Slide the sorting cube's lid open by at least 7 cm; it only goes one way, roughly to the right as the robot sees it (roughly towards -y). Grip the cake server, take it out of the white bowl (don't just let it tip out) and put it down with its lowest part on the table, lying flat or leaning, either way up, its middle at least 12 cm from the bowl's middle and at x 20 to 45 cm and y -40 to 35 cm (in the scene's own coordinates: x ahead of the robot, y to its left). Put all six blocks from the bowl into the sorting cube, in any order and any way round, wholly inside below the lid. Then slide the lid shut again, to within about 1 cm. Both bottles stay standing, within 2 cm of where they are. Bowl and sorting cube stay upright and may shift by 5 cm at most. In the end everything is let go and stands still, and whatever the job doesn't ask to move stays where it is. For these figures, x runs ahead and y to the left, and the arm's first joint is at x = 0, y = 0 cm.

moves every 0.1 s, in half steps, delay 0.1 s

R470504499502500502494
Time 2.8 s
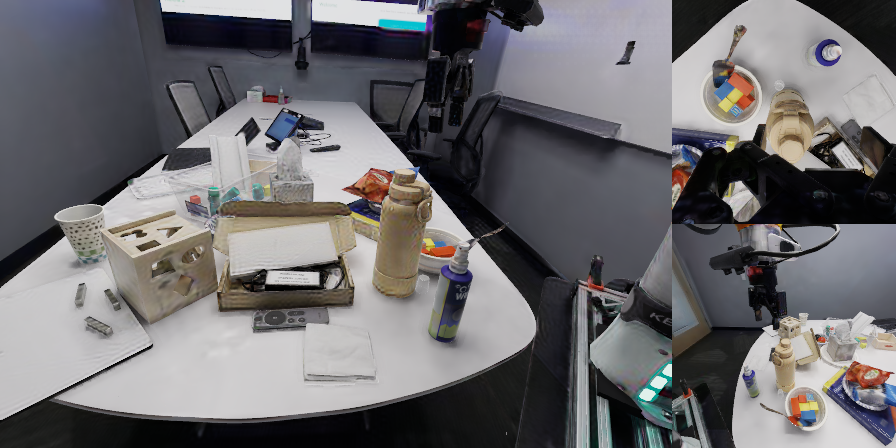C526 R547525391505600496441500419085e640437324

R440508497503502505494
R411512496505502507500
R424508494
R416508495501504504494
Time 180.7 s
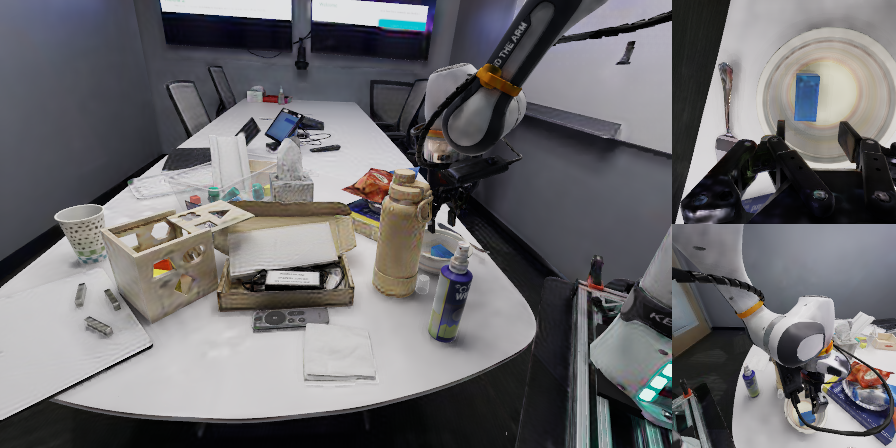C526 R569588430515599506409516462051e604438360

R511510476
R510508477
R507504483
R502498490
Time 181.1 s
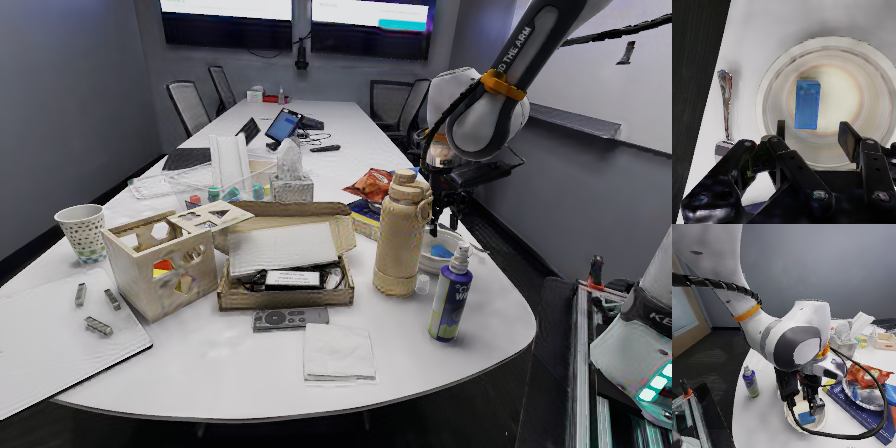C526 R570589428515599506409516463051e604438360

R499494494
R496492497
R496492497
R498494500
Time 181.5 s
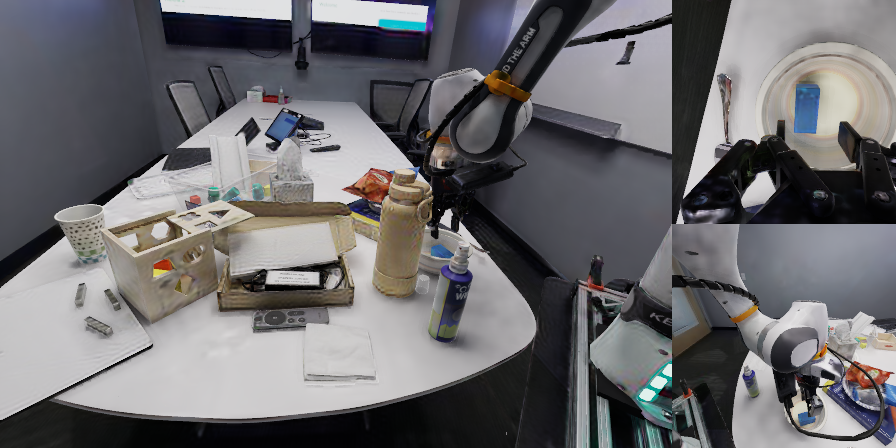C526 R570589427515599506409516462051e604438360

hold
hold
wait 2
R505522505495502507500
R508542514490502519500
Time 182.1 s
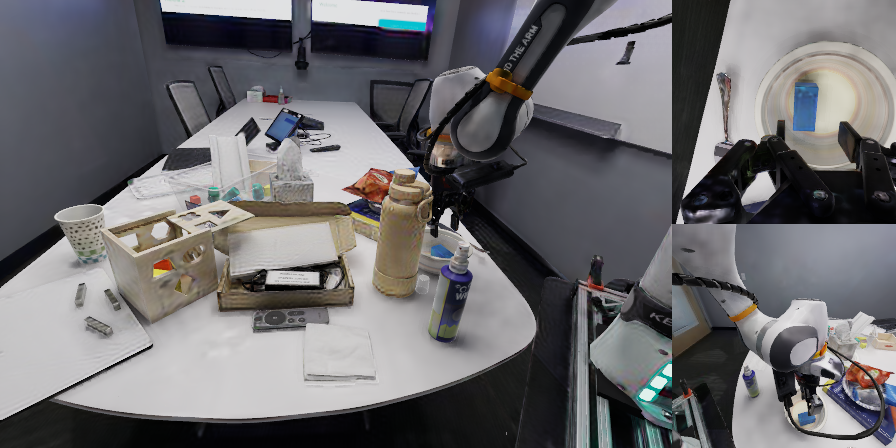C526 R570589427514599507409516463051e604438360

R507558516491502517500
R509566518494498511500
R506560513497496504500
R498554510
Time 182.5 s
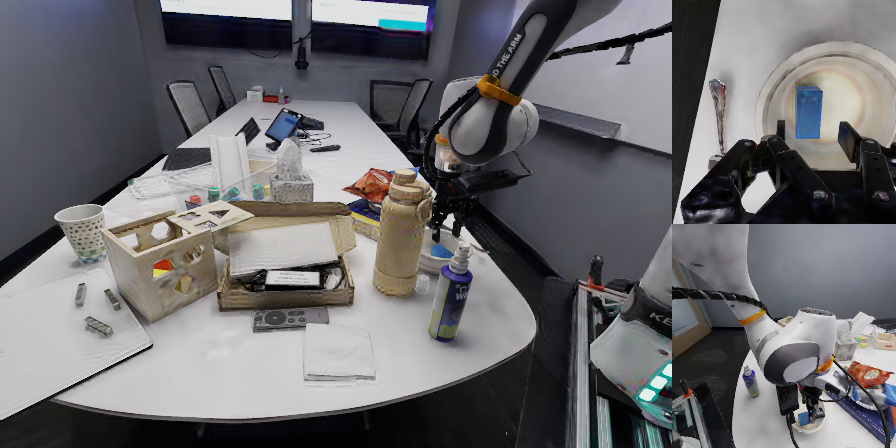C526 R572594427508600502407508464051e602439363

R494546511
R493536515
R495532517
R496530520
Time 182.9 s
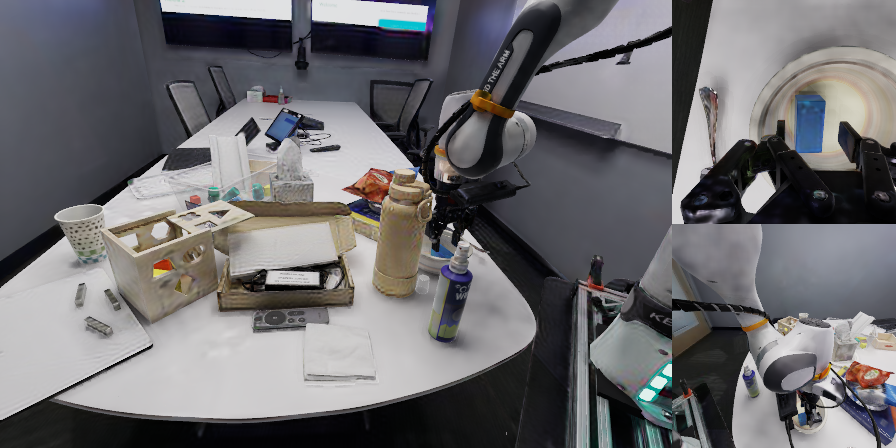C526 R572599426508600501407508464051e599441366

R496532520
R497526514
R500522510
R501518508
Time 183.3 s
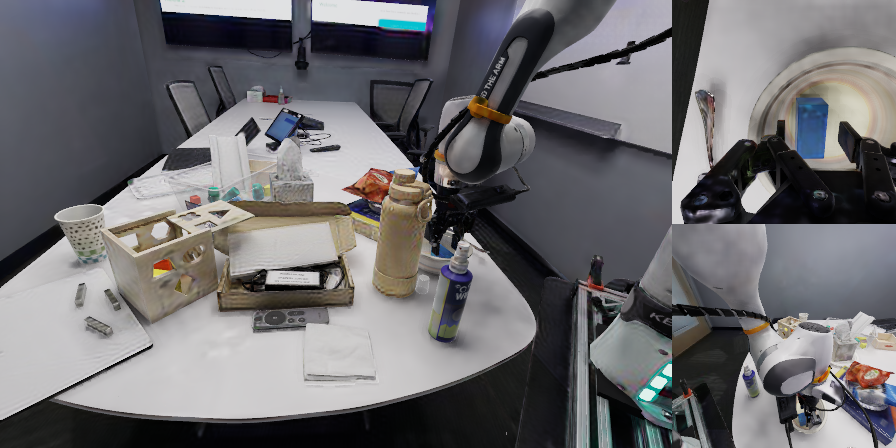C526 R573601426508600501407508464051e598442368

R498514510
R498512510
R498512510
R498512510
R498512510
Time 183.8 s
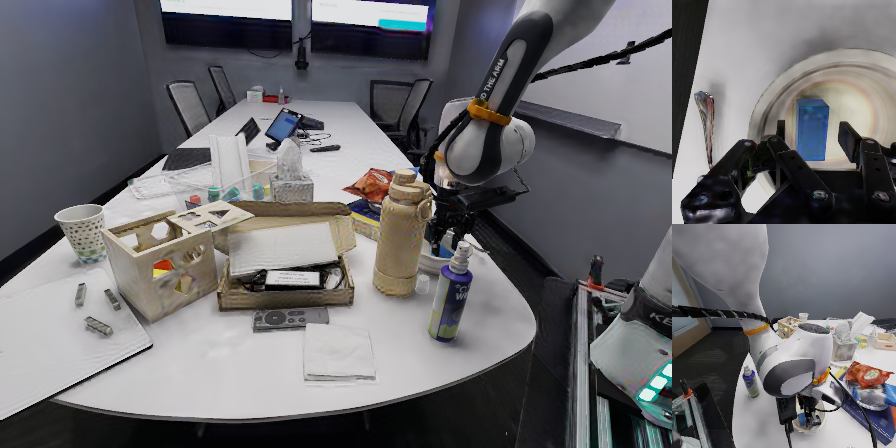C526 R573602426508600501407508464051e597443369

R499510508
R499508508
R499504506
R497502506
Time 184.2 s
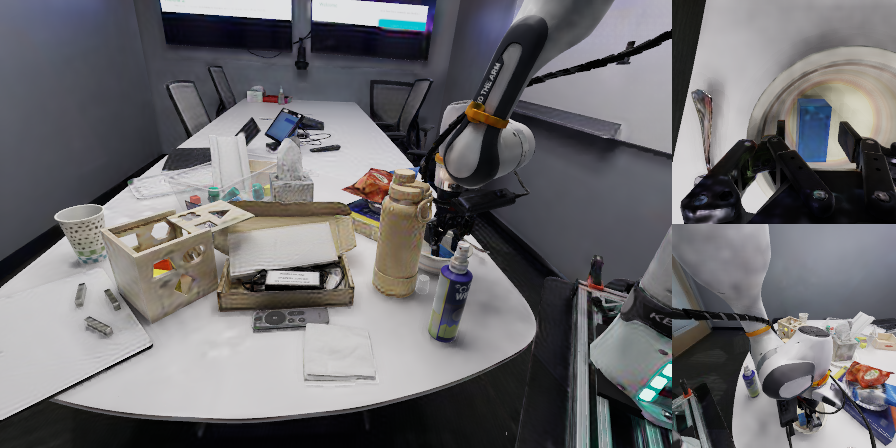C526 R573603426507600502407507463051e596443369

R497500506
R497498504
hold
hold
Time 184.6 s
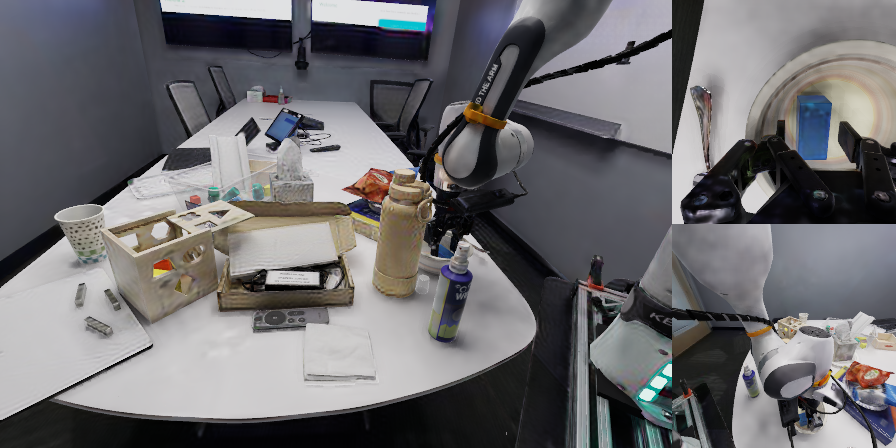C526 R573603427507600502408507463051e596444370

hold
hold
R500500498500500500460
R500500498500500500460
R500500498500502500460
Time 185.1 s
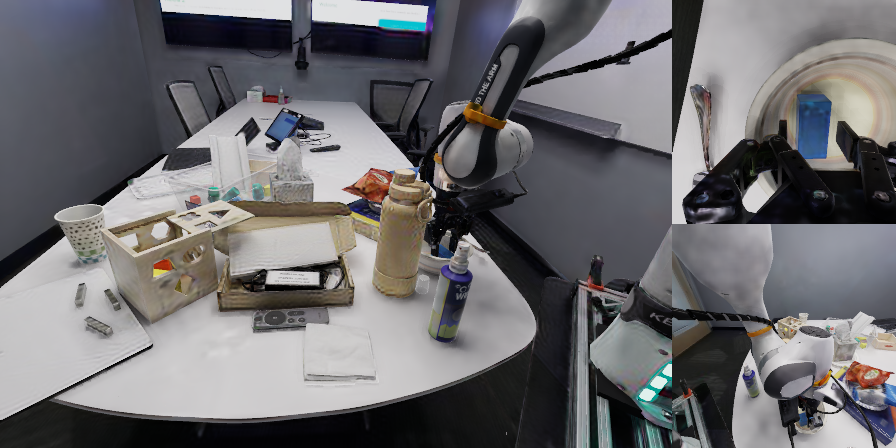C526 R572603427507600502408507463043e596444370

R502500498500502500462
R502500498500500500471
R502500498500500500473
R502500498500500500473
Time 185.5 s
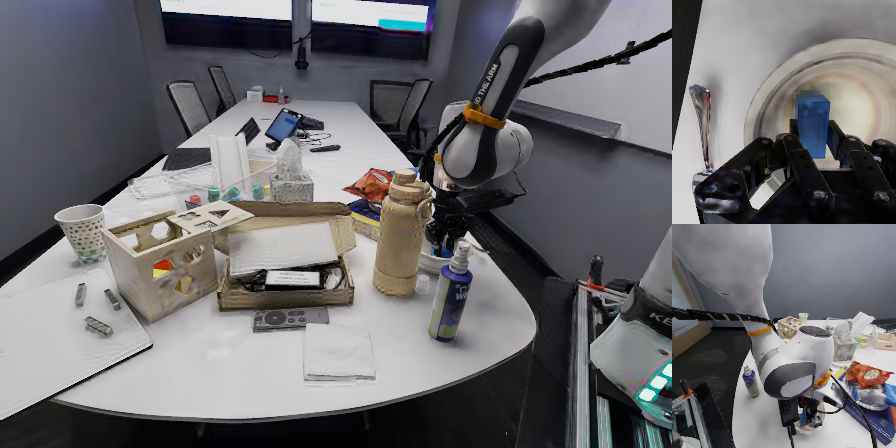C526 R572603427507600502407507463028e596444370

R502500498500500500473
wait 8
R501472492
R503444486
R500416488
R496394491
R490366498500500502490
